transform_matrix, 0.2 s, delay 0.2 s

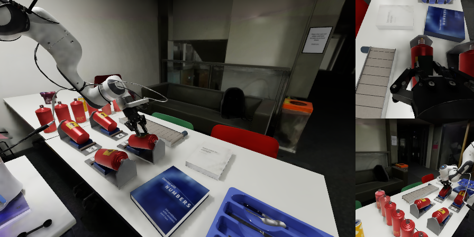R 565 -180 143, 6 -57 -82, -99 -12 1, 46. Camera 107 -782 570, 72 56 -41, 62 -79 2
matrix: 0.105 -0.993 0.061 0.565 -0.810 -0.121 -0.574 -0.180 0.577 0.011 -0.817 0.143; gripper: 0.046

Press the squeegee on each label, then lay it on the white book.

matrix: 0.106 -0.993 0.059 0.570 -0.810 -0.121 -0.574 -0.182 0.576 0.013 -0.817 0.141; gripper: 0.005
